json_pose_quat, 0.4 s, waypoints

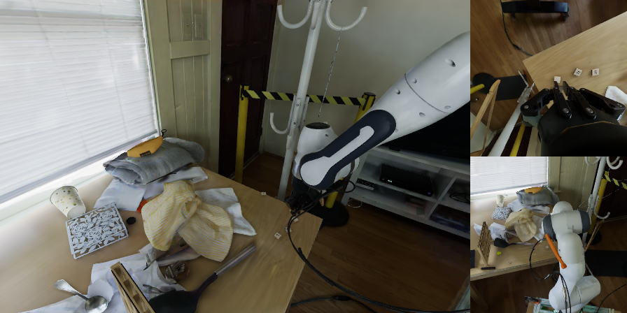R 537 136 44, 0 -1 -100, -5 100 0, 18. Camera 146 672 642, 72 -47 -52, -52 -85 5
{"arm": {"position": [0.537, 0.136, 0.044], "rotation": [0.001, 0.024, -1.000, 0.002], "gripper": 0.018}}

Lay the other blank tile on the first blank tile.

{"arm": {"position": [0.525, 0.133, 0.039], "rotation": [-0.008, -0.018, -1.000, 0.001], "gripper": 0.000}}
